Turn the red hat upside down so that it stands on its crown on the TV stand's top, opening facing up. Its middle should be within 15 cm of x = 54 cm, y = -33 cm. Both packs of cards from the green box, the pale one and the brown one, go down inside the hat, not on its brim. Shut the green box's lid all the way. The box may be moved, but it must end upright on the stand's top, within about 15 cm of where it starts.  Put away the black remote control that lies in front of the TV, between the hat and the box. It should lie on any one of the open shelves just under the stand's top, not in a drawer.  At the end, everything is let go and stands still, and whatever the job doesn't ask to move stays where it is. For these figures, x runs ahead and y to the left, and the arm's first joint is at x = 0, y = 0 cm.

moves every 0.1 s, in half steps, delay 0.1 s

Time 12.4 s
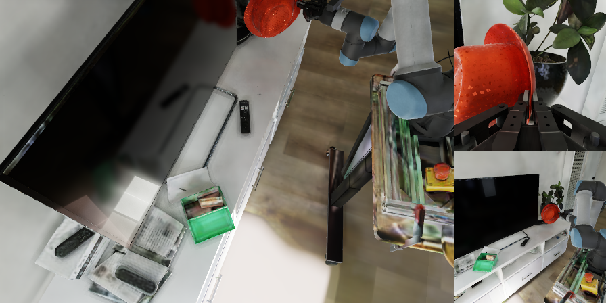C564 R565696508427506568567488573003

R518546343629546524497
R528566335630540509497
R533576335631536496497
R525586347632532481497
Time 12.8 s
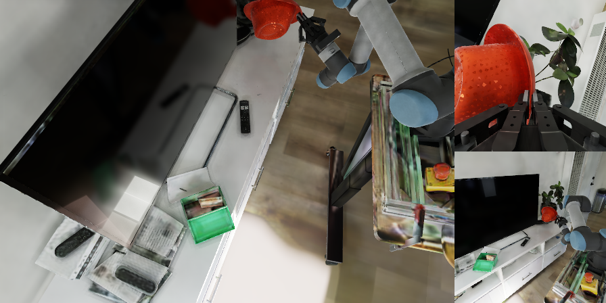C564 R565700492441461571580462546003

R517592359632530472497
R502598369631530465497
R494604378630528460497
R486606393621528460497
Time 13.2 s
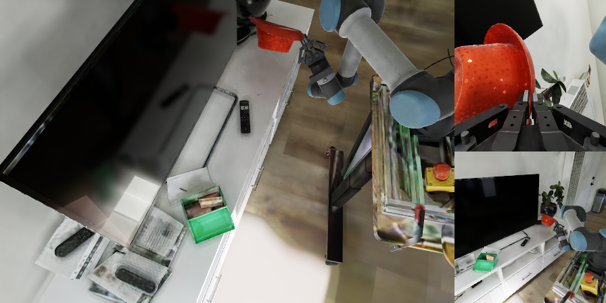C564 R567712473442432544577436503003

R482604406612526460497
R483596427592522468497
R483584445574518472497
R489572463550512480497
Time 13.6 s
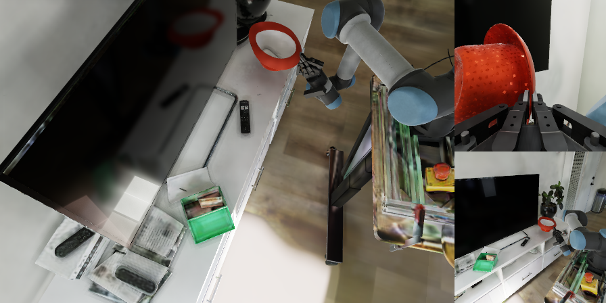C564 R565723463435427521566432469003

R493562479533508487497
R496552489519506494497
R498546495511504496497
R499532497
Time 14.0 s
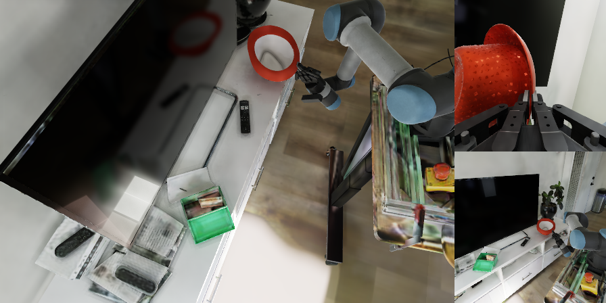C564 R564731459431429512560434456003

R500522500
R502512501
R501506503
R501504503500500500519
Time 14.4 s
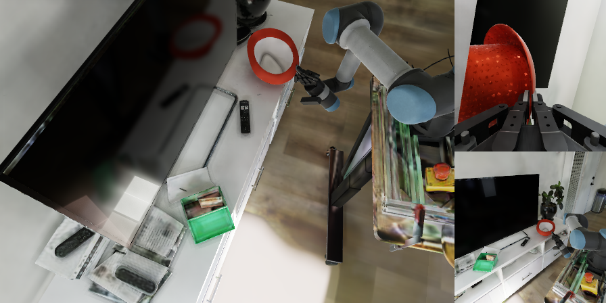C564 R564734459430429511560434454003

R501502503500500500519
R501502503500500500519
R501502503500500500519
R502500501500500500506
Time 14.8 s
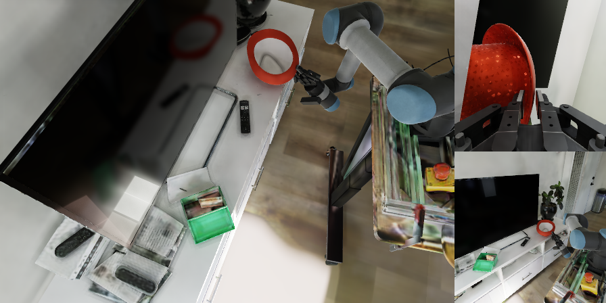C564 R564734459430429511560434454019

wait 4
R508510497
R517518497
R528530489497500501500
R537538480496500500500
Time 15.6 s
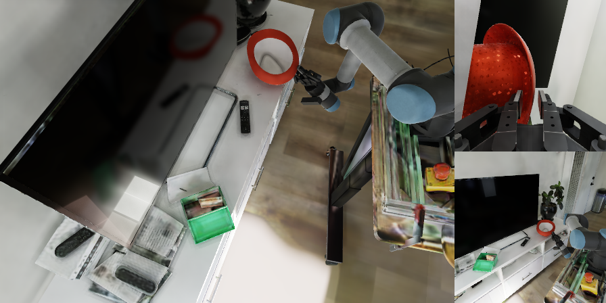C564 R565735459430429511560434454022

R529532452482502500500
R518524424471504499500
R493512385455502496500
R471502352439502492500
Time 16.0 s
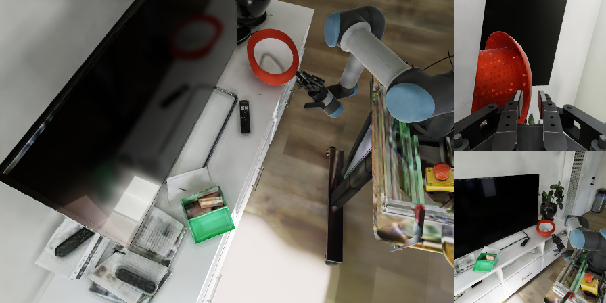C564 R568739454431430515560432458022

R445496345433500487500
R428494348428498482500
R414496363430494474500
R405496377433492469500
